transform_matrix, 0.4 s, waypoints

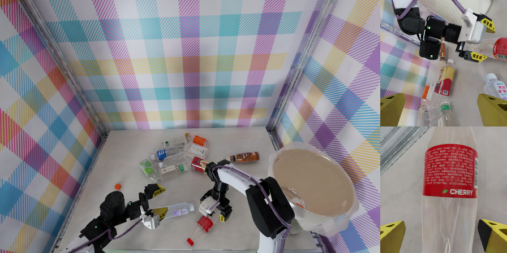R 204 -131 53, -43 19 -88, 64 75 -16, 77. L 204 73 210, 41 -89 -22, -57 -5 -82, 79. Camera -63 -51 888, 70 2 -71, 0 -100 -3
right matrix: -0.633 0.641 -0.434 0.204 0.633 0.752 0.187 -0.131 0.446 -0.156 -0.881 0.053; gripper: 0.077
left matrix: -0.718 -0.566 0.406 0.204 -0.459 -0.053 -0.887 0.073 0.524 -0.823 -0.222 0.210; gripper: 0.079

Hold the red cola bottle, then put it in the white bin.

right matrix: -0.678 0.638 -0.364 0.225 0.609 0.766 0.208 -0.131 0.412 -0.080 -0.908 0.032; gripper: 0.078
